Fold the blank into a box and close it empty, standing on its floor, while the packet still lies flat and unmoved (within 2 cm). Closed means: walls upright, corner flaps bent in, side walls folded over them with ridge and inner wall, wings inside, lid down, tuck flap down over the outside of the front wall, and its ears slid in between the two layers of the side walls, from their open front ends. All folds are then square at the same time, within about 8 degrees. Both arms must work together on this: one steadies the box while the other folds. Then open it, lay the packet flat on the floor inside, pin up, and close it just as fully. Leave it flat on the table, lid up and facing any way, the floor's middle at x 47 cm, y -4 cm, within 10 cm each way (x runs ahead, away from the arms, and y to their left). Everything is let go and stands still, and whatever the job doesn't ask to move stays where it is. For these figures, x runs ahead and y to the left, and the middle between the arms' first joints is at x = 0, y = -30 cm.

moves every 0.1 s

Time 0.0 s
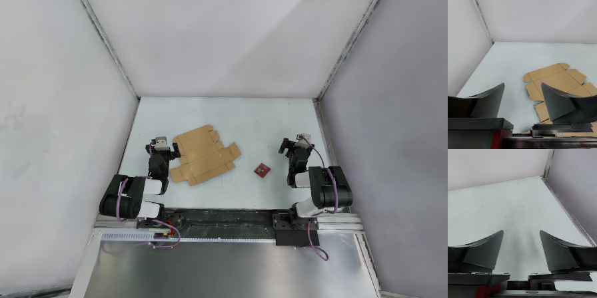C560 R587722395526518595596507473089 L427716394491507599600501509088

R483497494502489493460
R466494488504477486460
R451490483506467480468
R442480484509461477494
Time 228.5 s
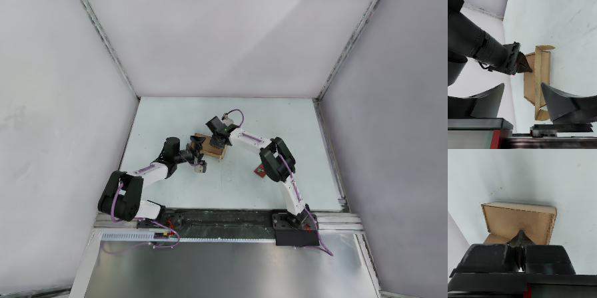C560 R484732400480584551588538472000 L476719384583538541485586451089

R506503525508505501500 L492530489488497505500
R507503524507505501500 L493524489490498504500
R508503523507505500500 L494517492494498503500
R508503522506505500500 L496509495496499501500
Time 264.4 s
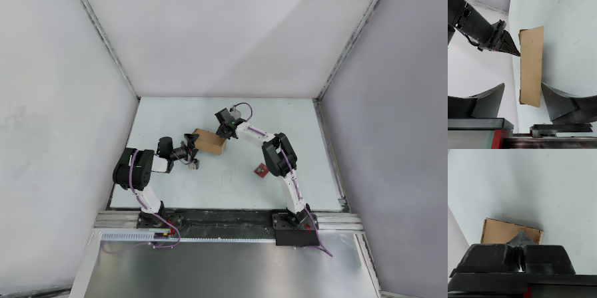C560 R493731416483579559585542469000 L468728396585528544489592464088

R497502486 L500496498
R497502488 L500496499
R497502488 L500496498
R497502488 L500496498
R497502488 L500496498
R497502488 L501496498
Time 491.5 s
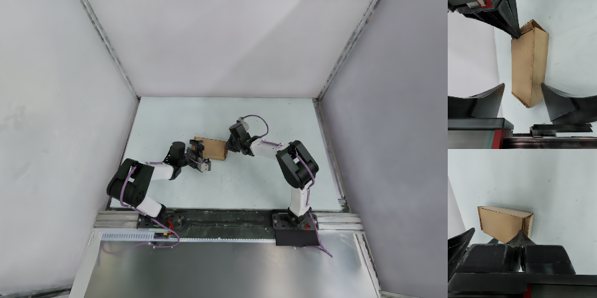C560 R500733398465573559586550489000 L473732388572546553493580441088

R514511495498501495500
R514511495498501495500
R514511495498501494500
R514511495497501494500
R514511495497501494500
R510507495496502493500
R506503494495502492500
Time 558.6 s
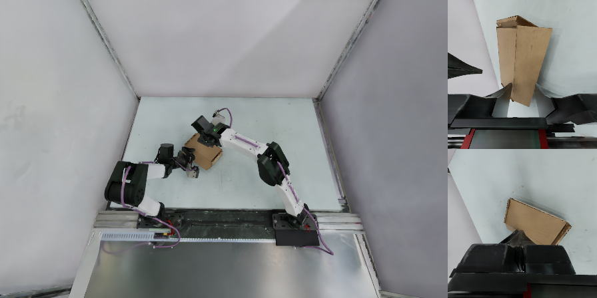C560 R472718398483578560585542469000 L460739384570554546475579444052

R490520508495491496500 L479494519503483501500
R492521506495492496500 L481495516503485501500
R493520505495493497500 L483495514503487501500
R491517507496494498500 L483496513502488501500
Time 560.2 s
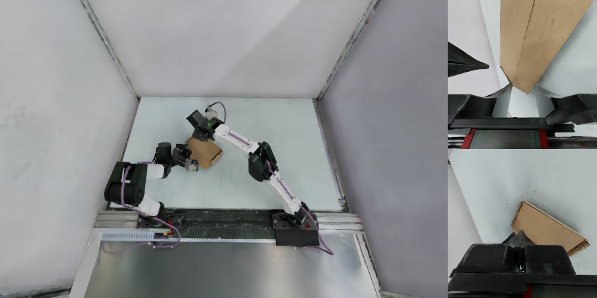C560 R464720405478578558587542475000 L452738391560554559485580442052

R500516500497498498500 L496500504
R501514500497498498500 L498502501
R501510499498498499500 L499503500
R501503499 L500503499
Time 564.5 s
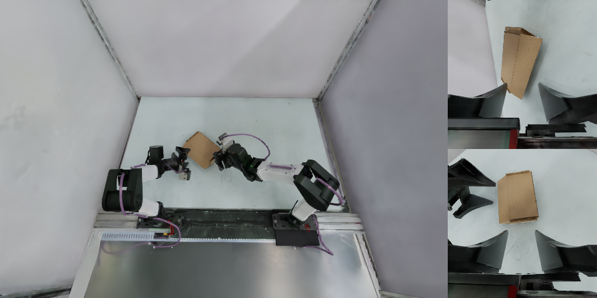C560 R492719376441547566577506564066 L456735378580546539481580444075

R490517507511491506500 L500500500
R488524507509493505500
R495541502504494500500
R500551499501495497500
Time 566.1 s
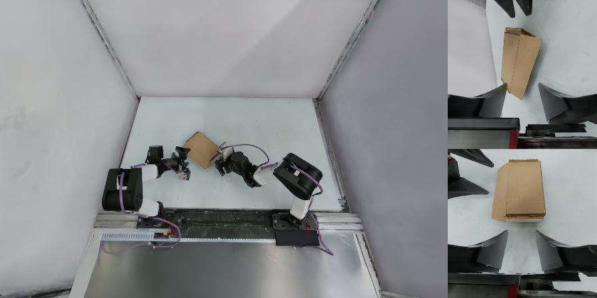C560 R491733376435541564571502571066 L456735378580546538481580443075

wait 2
R498502503500499500500
R495504507
R494506510
R492505513500499501500
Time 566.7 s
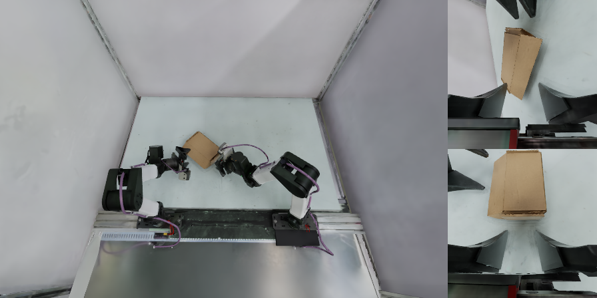C560 R491738377436544563570501571066 L456735378580546538481580443075

R488497514
R485491515502499503500
R483490511502497503500
R481491508502495502500
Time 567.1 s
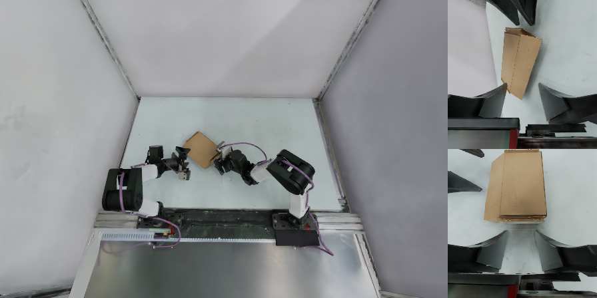C560 R490738379435544562570502571066 L456735378580546538481580443075

R481494510501491501500
R482495515501488501500
R483495519500487501500
R486496519500487500500
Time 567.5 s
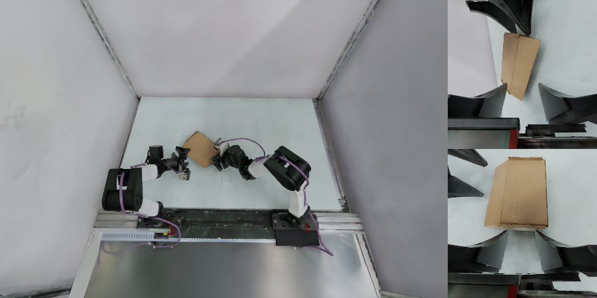C560 R485738385429542557564502577066 L456735378580546538481580443075

R485497515499486500500
R484497513499485500500
R483498512499485500500
R484499512499485499500
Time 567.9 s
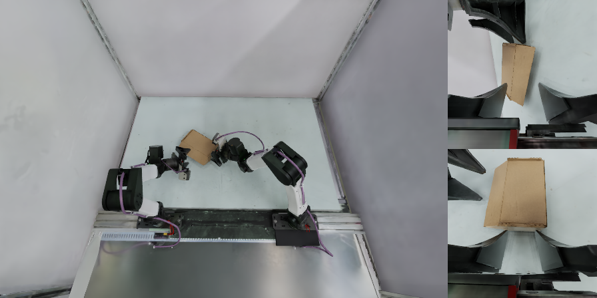C560 R482738390423542549555503584066 L456735378580546538481580443075

R483499512499485499500
R484499511498485499500
R483499511498485499500
R484499510498485499500
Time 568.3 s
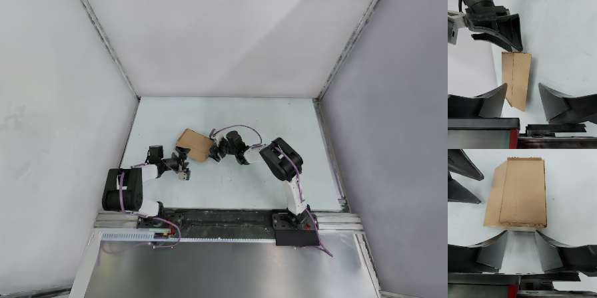C560 R478738395418542539544502590067 L456735378580546538481580443075

R483497513499487500500
R483495516500489501500
R487494511500492501500
R491495504499494500500
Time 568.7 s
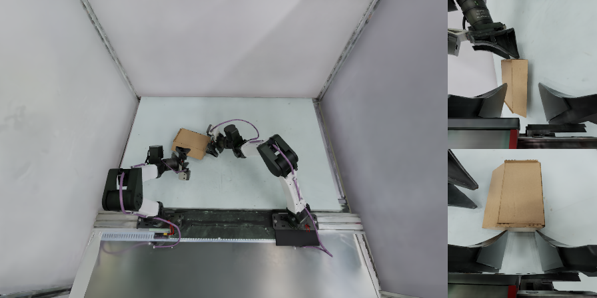C560 R474738401415540533537502593067 L456735378580546538481580443075

R499495495498496500500
R504493493498496500500
R510494492498497499500
R515495490497498498500
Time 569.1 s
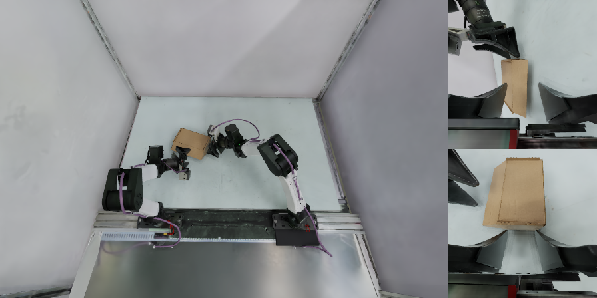C560 R475739400415542531535503594067 L456735378580546538481580443075

R514484490496499498496
R509468491497499499500
R504454494
R502449495500499501500
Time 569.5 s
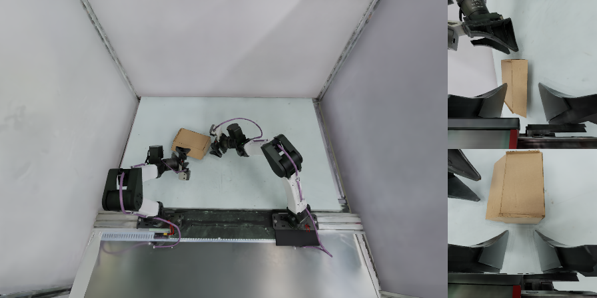C560 R479736398416545530536504593063 L456735378580546538481580443075

R496451499502498502495
R490453502503498503495
R490462504503498503500
R492469501502498503500
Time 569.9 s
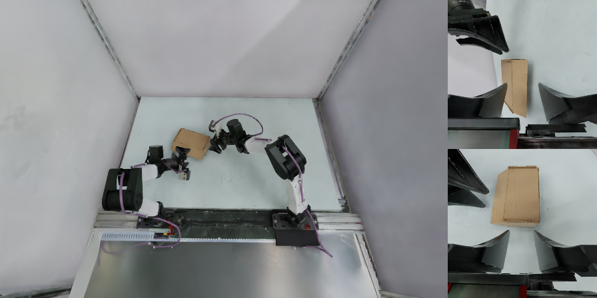C560 R478729400415544531536504593059 L456735378580546538481580443075

R494474498502498502500
R494475497502498502500
R494474498502498503500
R494474499502499503500
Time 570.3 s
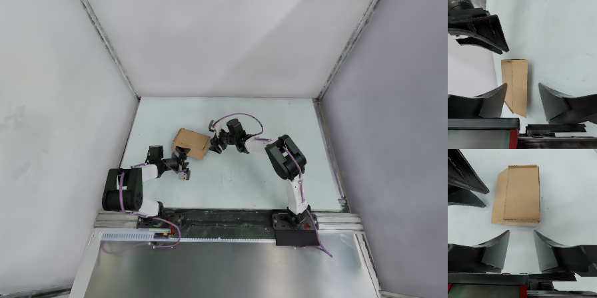C560 R478729399416544530536504593059 L456735378580546538481580443075

R495475500502499503500
R495480500502499503500
R498490499
R500501498
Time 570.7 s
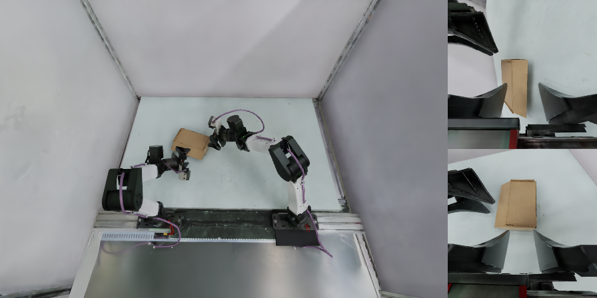C560 R477721400414540531535502594059 L456735378580546538481580443075

R501507498
R501507498
R501507499
R501507499
R501506499
R501506499
R501506499
R500506499
R501506499
R501506499
R501506499
R501506499
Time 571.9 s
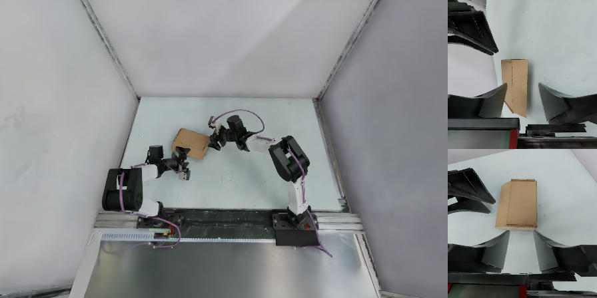C560 R477721400414541531535503594059 L456735378580546538481580444075

R500505499
R500504500
R500503500
R500503500
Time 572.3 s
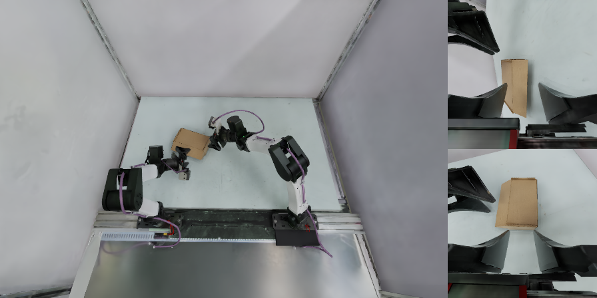C560 R477722400414541530535503594059 L456735378580546538481580444075

R500502500
hold
hold
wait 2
R493502503499503498495
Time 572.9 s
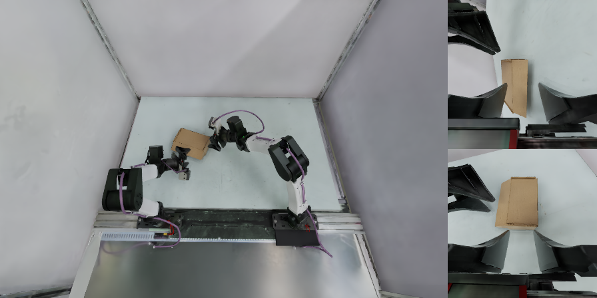C560 R477723400414541530535503594058 L456735378580546538481580444075

R487505505498506496495
R479503506499506496500
R472496508500506497500
R475493510501504498500
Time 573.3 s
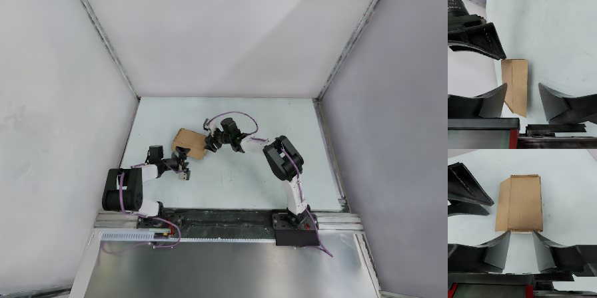C560 R471726399416545532537504593054 L456735378580546538481580444075

R479493512501503499500
R484497512501503500500
R485500511
R488501508 L501500504501501500500
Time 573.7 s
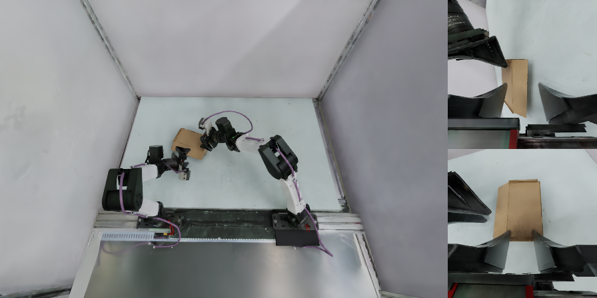C560 R466728402417545533538504592054 L456735378580546538481580444075

R490497507 L502501509
R493496506 L502501512501502500500
R495496506 L502500514
R495497506 L503499514501503500500
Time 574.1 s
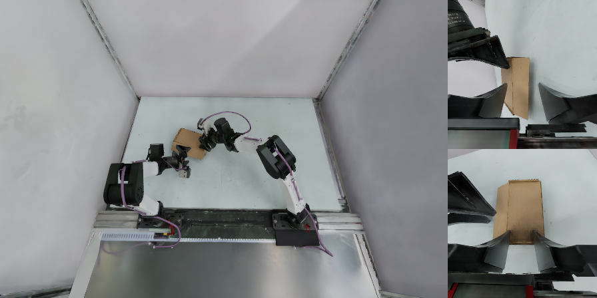C560 R465729402417545533539504592054 L456736381580546538481580443075

R495498506 L503499512501503500500
R496498505 L504500508
R496500505 L504500505
R497500504 L504501504499503499500
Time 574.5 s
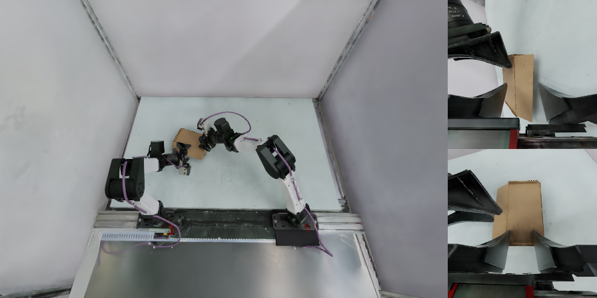C560 R465729402417544533539503592054 L455736385580546538479581445075

R497501504 L504501507499502499500
R498501503 L504500504
R498503503 L504501499498502498500
R498504503 L503500497
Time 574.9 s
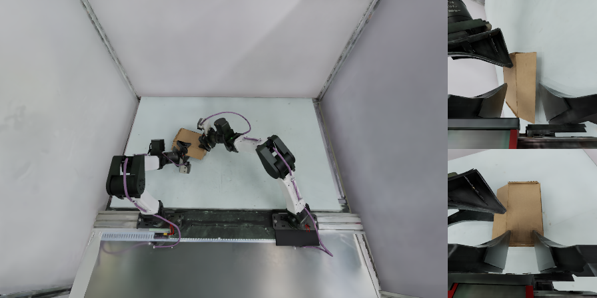C560 R464729403416543534539503592054 L455736388580547538479581445075

R498504502 L503500497
R499504502 L505500497499502498500
R499504501 L504500497499502498500
R499504501 L504499497499502498500
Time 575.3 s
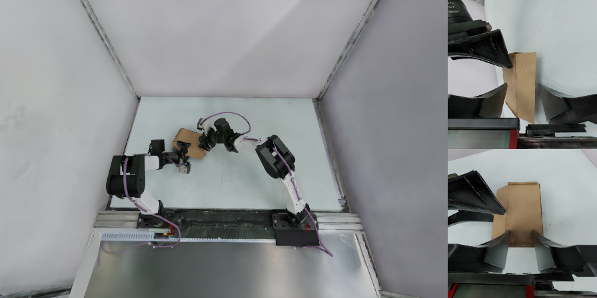C560 R464729403416543534539502592054 L455737388580547537479581445075

R499504501 L503499498
R500504501 L503499498
R500504501 L502500498
R500504501 L501500498
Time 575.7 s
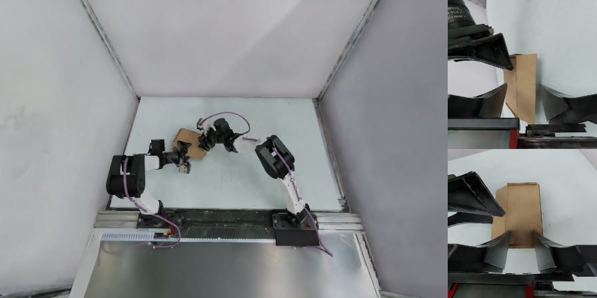C560 R464729403417543535539502592054 L456736387581545536479581445075

R501504500
R502504499
R502504498
R502503498
R502503498
R502503498
R502503498
R502503498
R502503499
R502503499
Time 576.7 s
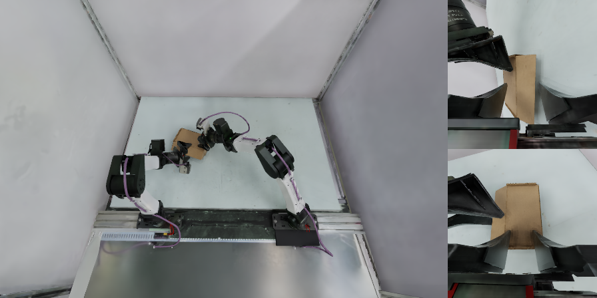C560 R463729403417543535540502592054 L456736387582545536480580444075

R502503498
R502503499
R502503499
R502503499
R502503499
R502503499
R502503499
R502503499
R502503498
R502503499
R501503498
R501502499 L501501503
R501502498 L503501507499500500500
R501502499 L503500506498500500500
R501502499 L502498505497500501500
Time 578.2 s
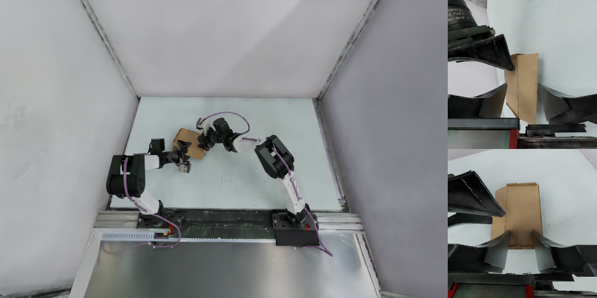C560 R463729403417543535540502592054 L456735388582545536480581445075

R501502499 L501495499496500501500
R501502499 L501492495495500500500
R501502499 L501486495
R501502499 L500480498
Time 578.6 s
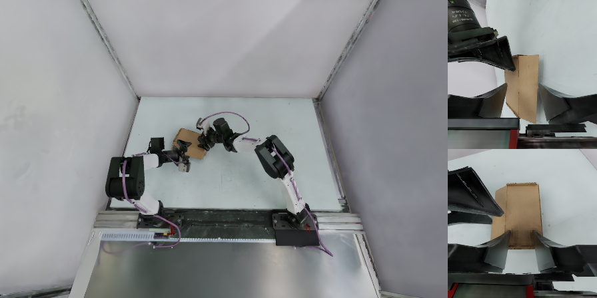C560 R463729403417543535540502592054 L456734387582546534480579442075

R501502499 L501478502501500501500
R500502498 L501479504
R500502498 L501478508503500501500
R501501499 L502479509504500501500
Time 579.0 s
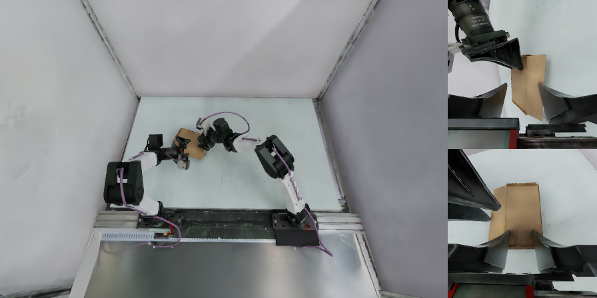C560 R463729403417543535540502592054 L456727388582546535480580443075

R501501499 L502487505
R501502499 L502493503
R501502499 L502497502
R501502499 L502497502
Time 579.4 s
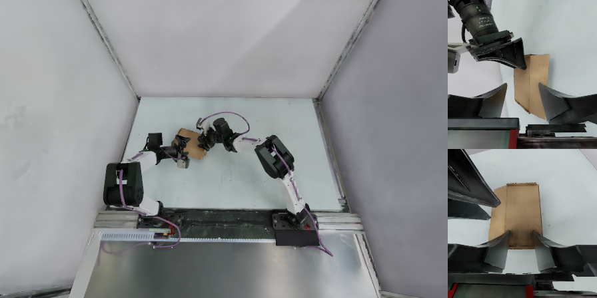C560 R463729403417543535540502592054 L456726389582546536480580444075

R501502499 L502497502
R501502499 L502497502
R501502499 L502497503
R501502499 L501497502
R500501499 L500498502
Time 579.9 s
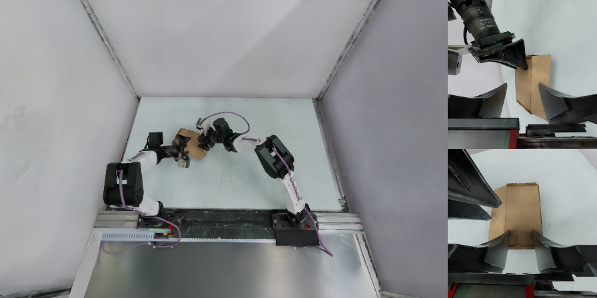C560 R463729403417543535540502592054 L457725389581546536479581445075

R500502498
R501501499
R501501499
hold
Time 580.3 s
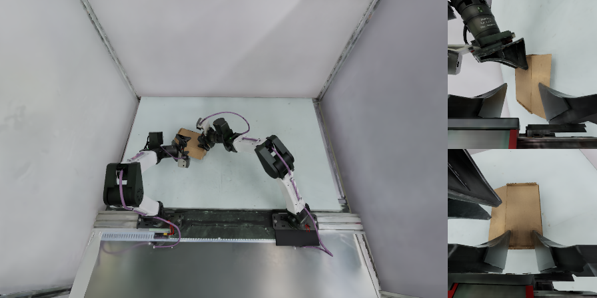C560 R463729403417543535540502592054 L457725389581546536479580445075

R501502499 L498501493
R501502499 L496503486500501499500
R501502499 L495500485502501499500
R501502499 L493502483504501499500
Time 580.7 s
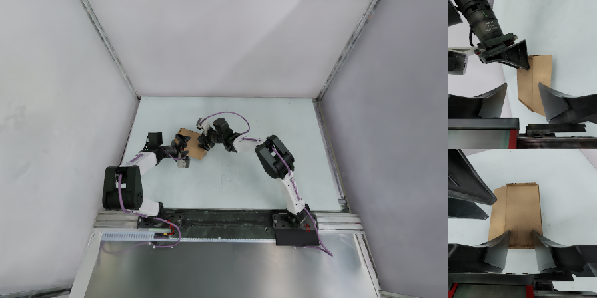C560 R463729403417543535540502592054 L457723389581546537479582446075

R501502499 L494509484506502498500
R500502499 L494513487509502497500
R500502498 L495516489510502496500
R500501499 L496516491511502495500
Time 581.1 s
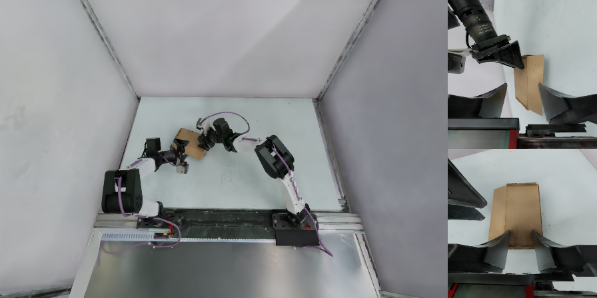C560 R463729403417543535540502592054 L455726385581544539479584450075

R501502499 L498514496511501495500
R501501499 L499515500511501496500
R501502499 L500517501508501496500
R501502499 L500518500506501496500
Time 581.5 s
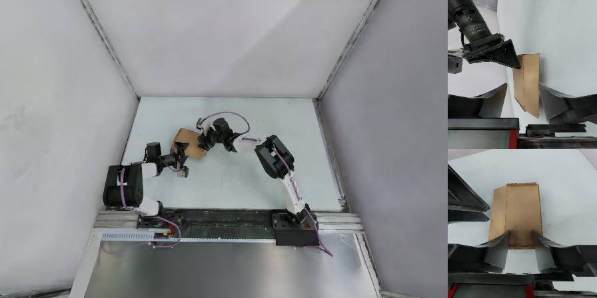C560 R463729403417543535540502592054 L455731385582538543481589457075

L502516503503500496500
R501502499 L504513507501500496500
L506510511501501496500
L507508513500501497500
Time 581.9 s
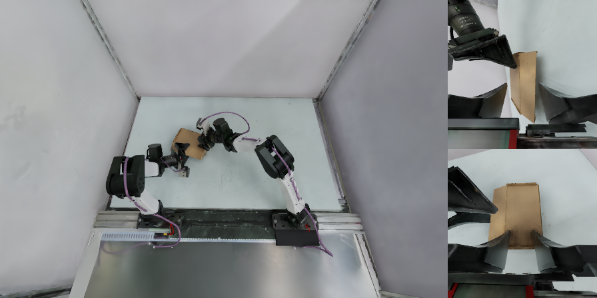C560 R463729403417543535540502592054 L455735387582536544484589457075

R500501498 L507504511
R500501498 L506501511
R500501499 L504502509
R501502499 L504505509
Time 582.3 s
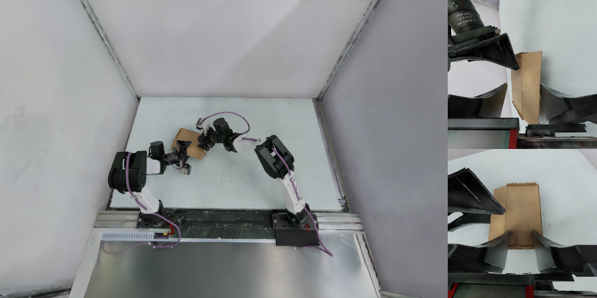C560 R463729403417543535540502592054 L457734390583535543485590458075

R501502499 L504505509
R501502499 L503504508
R501502499 L502504508
R501502499 L503505508
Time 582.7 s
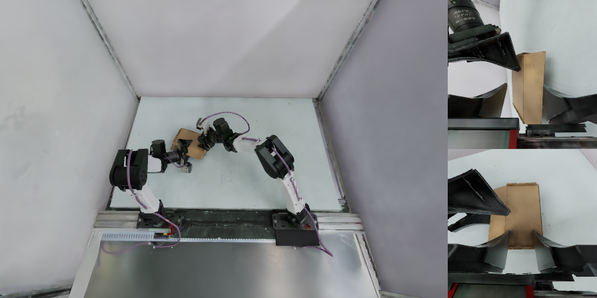C560 R463729403417543535540502592054 L458735393584534543485589458075

L502505508
L501504506
R501502499 L500504504
R501502499 L500504503
